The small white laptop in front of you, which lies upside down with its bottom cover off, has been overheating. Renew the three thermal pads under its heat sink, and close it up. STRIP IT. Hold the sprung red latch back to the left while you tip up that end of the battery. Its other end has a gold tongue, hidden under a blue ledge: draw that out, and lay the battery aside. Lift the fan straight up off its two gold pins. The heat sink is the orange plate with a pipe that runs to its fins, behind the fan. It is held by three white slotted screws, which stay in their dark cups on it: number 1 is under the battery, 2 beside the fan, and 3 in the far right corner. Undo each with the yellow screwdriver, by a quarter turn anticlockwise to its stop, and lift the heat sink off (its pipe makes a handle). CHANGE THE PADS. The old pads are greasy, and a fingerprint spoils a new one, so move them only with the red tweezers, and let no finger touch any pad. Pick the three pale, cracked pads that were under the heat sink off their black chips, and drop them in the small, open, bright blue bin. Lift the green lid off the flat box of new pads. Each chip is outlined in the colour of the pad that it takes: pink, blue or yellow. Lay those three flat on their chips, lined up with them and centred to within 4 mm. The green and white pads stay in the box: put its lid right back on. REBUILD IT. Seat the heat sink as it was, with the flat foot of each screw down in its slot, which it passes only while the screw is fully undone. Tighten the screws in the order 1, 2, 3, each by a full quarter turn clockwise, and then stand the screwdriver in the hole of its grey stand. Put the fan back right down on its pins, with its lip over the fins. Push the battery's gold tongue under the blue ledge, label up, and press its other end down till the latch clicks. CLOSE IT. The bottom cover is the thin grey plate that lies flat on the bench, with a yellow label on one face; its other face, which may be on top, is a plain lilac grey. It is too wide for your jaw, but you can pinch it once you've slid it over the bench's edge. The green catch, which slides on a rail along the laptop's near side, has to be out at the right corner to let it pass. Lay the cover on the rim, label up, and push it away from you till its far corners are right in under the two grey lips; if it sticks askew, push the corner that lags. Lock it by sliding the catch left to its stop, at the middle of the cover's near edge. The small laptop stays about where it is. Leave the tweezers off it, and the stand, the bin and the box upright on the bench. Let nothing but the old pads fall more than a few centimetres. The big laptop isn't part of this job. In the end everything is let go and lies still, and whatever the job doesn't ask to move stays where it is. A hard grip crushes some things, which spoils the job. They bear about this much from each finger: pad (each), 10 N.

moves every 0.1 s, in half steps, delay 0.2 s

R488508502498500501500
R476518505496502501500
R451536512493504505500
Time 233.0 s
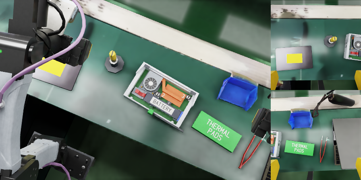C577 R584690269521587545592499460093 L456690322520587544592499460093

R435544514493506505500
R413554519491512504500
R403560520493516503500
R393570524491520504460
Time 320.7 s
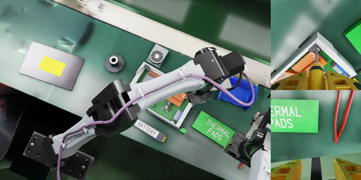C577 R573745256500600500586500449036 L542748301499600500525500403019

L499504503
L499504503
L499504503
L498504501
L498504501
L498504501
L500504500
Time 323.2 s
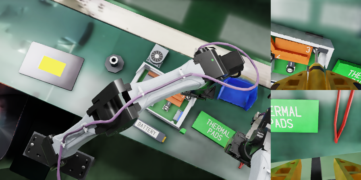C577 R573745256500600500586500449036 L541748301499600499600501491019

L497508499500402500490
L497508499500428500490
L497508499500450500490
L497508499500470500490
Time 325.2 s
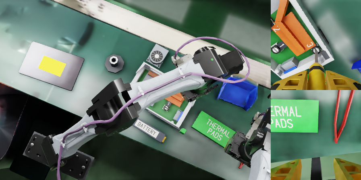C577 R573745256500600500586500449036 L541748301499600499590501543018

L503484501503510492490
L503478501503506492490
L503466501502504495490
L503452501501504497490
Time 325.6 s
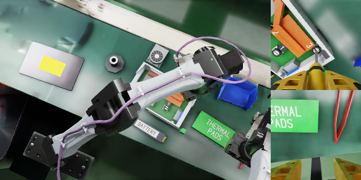C577 R573745256500600500586500449036 L541748301499600499593501538019

L503436501
L497424503
L471428509504510500490
L448436516503518503490
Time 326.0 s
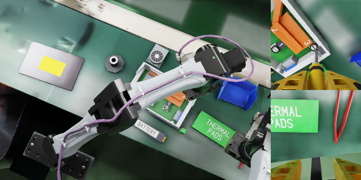C577 R573745256500600500586500449036 L543744301501600498593500538019

L407452525504528505490
L378446539505536502490
L358432555510546494490
L366422569514554482490
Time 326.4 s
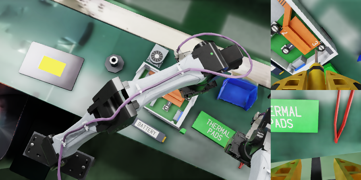C577 R573745256500600500586500449036 L536745302495600493595507530018

L367432571516562481490
L368444570517566483490
L375454565518566485490
L378456562516564487490
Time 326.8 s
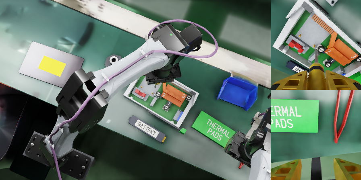C577 R573745256500600500586500449036 L509740311495600491600505508018

L387454557519562488490
L392454553520560490490
L400456545519556493490
L405458543519552493490
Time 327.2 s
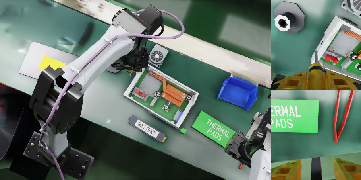C577 R573745256500600500586500449036 L490740319498600491599500485018

L413460540518548495490
L417460536518544497490
L428460530518540497490
L435460525519536499490
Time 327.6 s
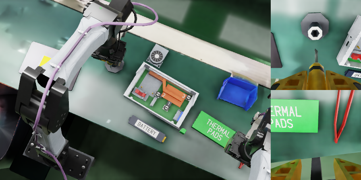C577 R573745256500600500586500449036 L476739326500600492594497467019

L443460520519532499490
L450460519517528500490
L459460516518522502490
L466460513518518502490
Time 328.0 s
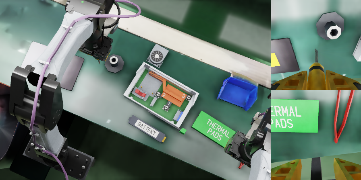C577 R573745256500600500586500449036 L468739329501600492589495455019

L476460509518514502490
L481460507518510502490
L483460506518506502490
L485460506518504502490
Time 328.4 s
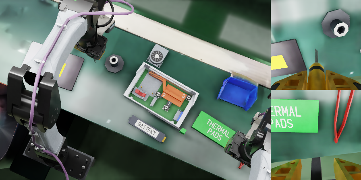C577 R573745256500600500586500449036 L466739330501600492586495450019

L485460506518502502490
L485460506518502502490
L486464503516502502490
L490474502512502504490
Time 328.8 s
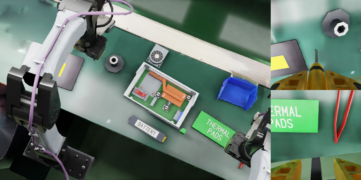C577 R573745256500600500586500449036 L465738330502600493586495449019

L493490503506500504490
L494500502
L498504501
L498504501
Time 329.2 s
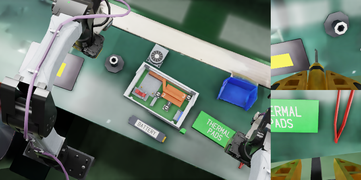C577 R573745256500600500586500449036 L464734330501600500585499448019

hold
hold
hold
hold
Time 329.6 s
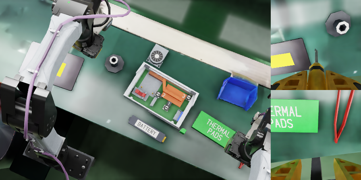C577 R573745256500600500586500449036 L464734330501600500585499448019

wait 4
R491500510501490502500
R482500520501482502500
R463500538503464501500
R449500556503448501500
R432500580504430500500
R426500597507418502500
R418498611511410502488
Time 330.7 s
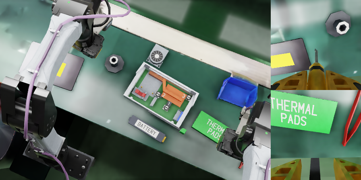C577 R565745261499600499595501470036 L464734330501600500585499448019

R414498617512406504488
R412500616512406504493
R411500614513406506500
R414502604511410506500
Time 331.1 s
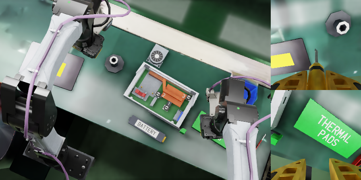C577 R551745277499600500599501517025 L464734330501600499585499448019

R418500598511414506500
R423502590508420505500
R427502584508426505500
R434506573507432506500
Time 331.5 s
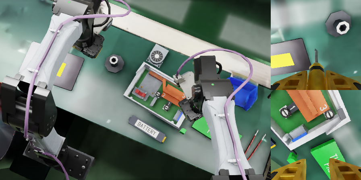C577 R540745290498600503585501552024 L464734330501600499585499448019

R438510562504438505500
R449524545500448506500
R457534534500458504500
R471542520498472505500
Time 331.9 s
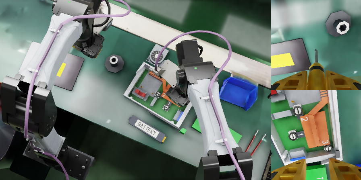C577 R530746302496600506562498579024 L464734330501600499585499448019

R477542519500482506500
R481536518503488507500
R482534515502492506500
R486530508500494506500
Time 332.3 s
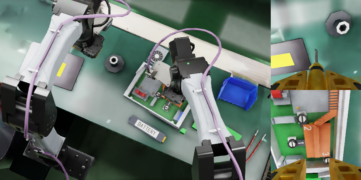C577 R529750303496600504554499584024 L464734330501600499585499448019

R485530501498494505500
R486528497496496506500
R487526499495496504500
R486526497495496504500
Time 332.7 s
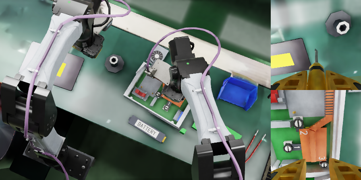C577 R529751304495600506553498585024 L464734330501600499585499448019

R486526497495496504500
R488522496495496504500
R491514499
R496504500
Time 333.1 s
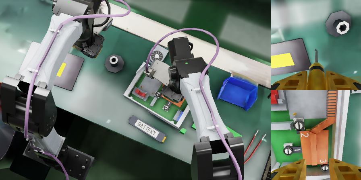C577 R528753304495600504553499585024 L464734330501600499585499448019

hold
hold
hold
hold
